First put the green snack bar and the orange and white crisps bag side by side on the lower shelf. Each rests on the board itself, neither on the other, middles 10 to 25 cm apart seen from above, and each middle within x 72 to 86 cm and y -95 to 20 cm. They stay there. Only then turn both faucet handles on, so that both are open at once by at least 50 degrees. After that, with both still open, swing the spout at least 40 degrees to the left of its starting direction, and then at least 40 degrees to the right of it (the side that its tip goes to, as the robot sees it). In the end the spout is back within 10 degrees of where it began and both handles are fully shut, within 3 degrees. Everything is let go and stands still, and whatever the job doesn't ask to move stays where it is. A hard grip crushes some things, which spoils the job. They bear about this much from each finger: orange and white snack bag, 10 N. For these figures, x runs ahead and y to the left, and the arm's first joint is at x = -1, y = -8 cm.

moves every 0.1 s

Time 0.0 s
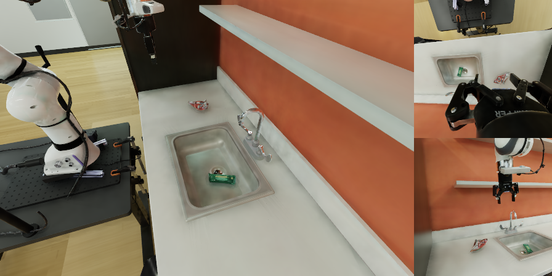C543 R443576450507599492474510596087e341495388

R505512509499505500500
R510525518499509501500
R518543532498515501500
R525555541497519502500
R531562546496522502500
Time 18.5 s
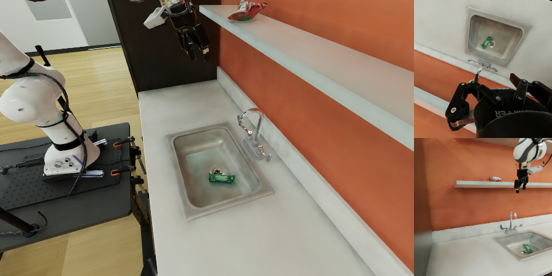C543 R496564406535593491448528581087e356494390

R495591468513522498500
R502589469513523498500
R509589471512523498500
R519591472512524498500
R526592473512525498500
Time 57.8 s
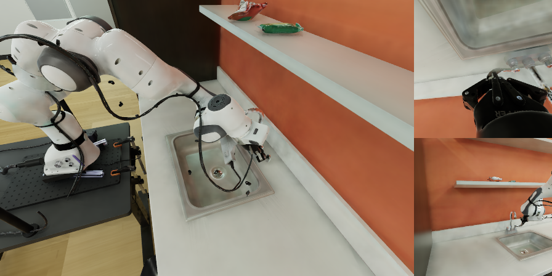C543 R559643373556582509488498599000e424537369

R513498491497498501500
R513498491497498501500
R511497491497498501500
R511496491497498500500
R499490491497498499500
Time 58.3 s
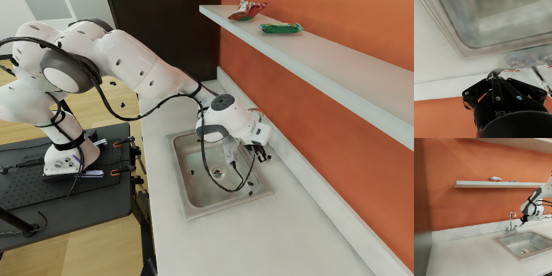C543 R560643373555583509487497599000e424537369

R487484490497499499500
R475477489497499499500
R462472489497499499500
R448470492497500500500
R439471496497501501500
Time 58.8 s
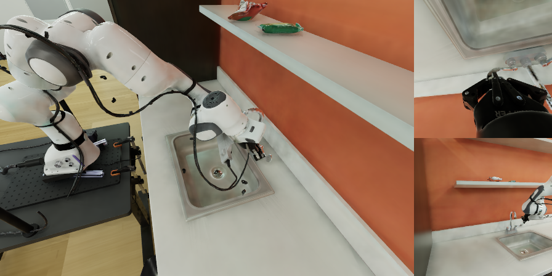C543 R554639372557582508488498599000e421531369

R429477508498505501500
R424483519498509501500
R425487531499509500500
R430487539498508500500
R441485544499506500500
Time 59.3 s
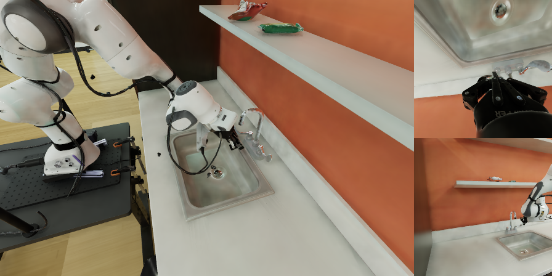C543 R534637383558581504494499600000e412518379

R450483545499504500500
R457482546
R461483545500501499500
R472490542
R483496538
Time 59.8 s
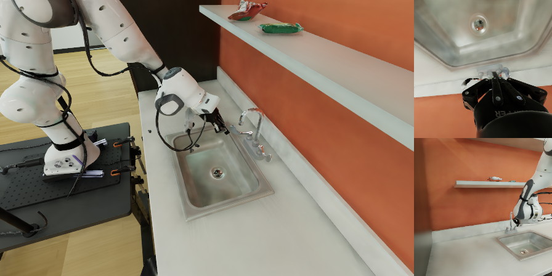C543 R522635404559581503495500600000e407512396

R503506524
R520513512
R532519502
R540523497
R532517510499501500500
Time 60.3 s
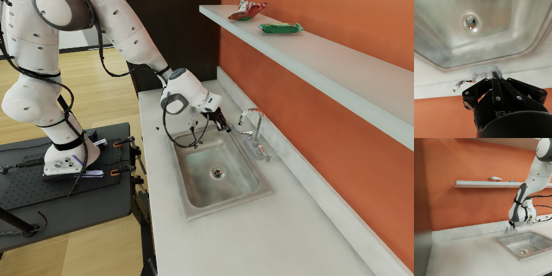C543 R527641411559581503495500600000e410516402

R522510524499500500500
R514503535500498500500
R509499542500496500500
R510497538500496501500
R513497531500497501500
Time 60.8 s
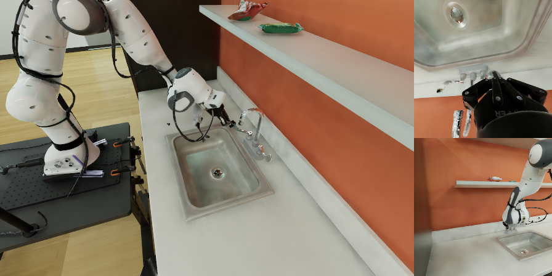C543 R530643425559580506490500599000e413521409

R516497522
R518498517500499501500
R517499512
R516499509
R515499507
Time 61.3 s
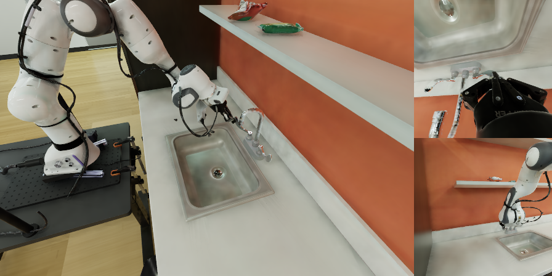C543 R534643432559580508487500599000e414523412

R514498505
R513498504500500501500
R513498504
R513498504
R512498504
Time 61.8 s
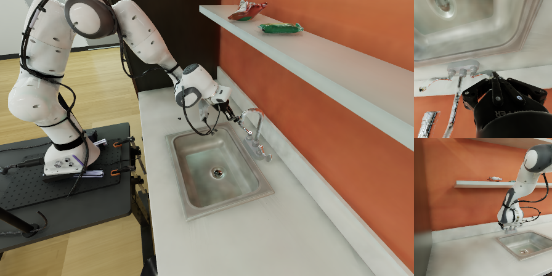C543 R536643434559580508487500599000e415525413

R512498505
R512498505
R510498503
R509498501
R509497501
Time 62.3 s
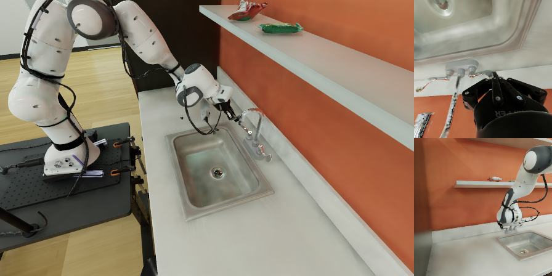C543 R537643435559581508487500599000e415526414

R509496501
R509496501
R509496501
R509496501
R509496501
R499490495
R488483488
R478477481
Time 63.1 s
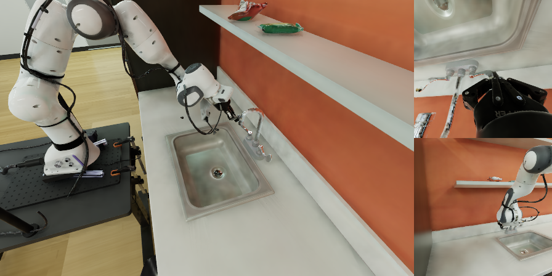C543 R537643434558581508487500599000e415525413

R467471474
R454465470499500501540
R445460467499499502540
R436451468499496503540
R430444470499493505540
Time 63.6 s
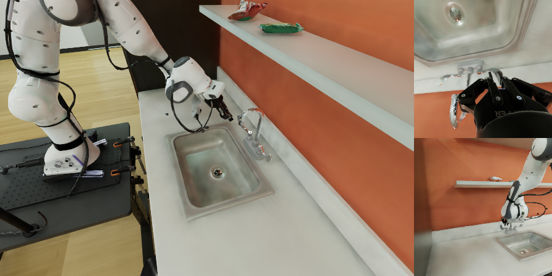C543 R527632426559581507488499599025e406514408

R432446473498492505540
R435451476498492506540
R449466483498493505540
R462480489499494503539
R474491493498496502530
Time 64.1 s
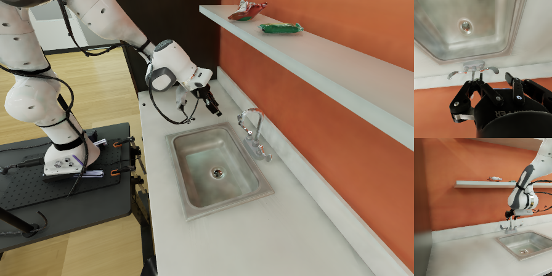C543 R513619421555583510483499599071e390502399

R482497493498497502521
R487498494498498502512
R489497495498498501500
R490496495
R492496496
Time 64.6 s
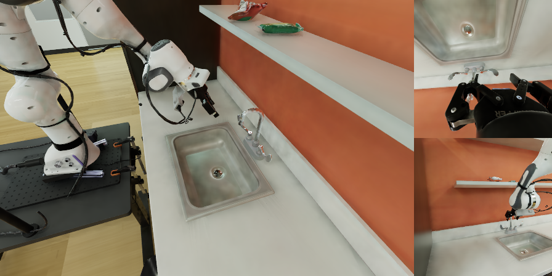C543 R510619420554583510481500598087e388501398

R495497498
R498498500
hold
R501501502
R502501501
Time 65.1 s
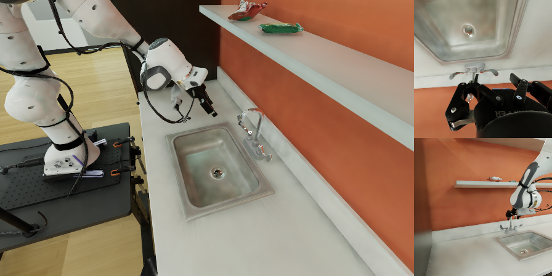C543 R508618419554584510480501598087e386500397

R502501501
R502501500
R502501500
R502501500
R502501500
R502501500
R502501500
R502501500
R502501500
R502501500
R502501500
R502501500
R502501500
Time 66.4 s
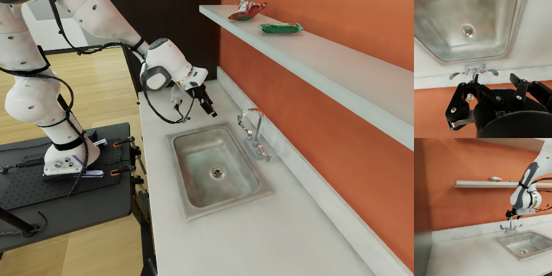C543 R508618419554584510481500598087e386500397

R502500500
R503500500
R502499500
hold
hold
hold
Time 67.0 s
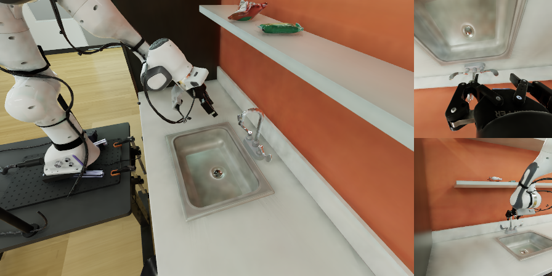C543 R509618420554584510481501598087e386500397

hold
hold
hold
hold
hold
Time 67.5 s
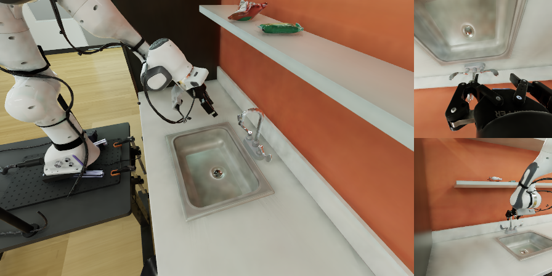C543 R509618420554584510481501598087e386500397

hold
hold
hold
hold
hold
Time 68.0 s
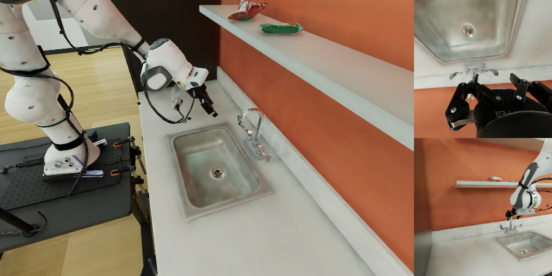C543 R509618419554584510481501598087e386500397

done
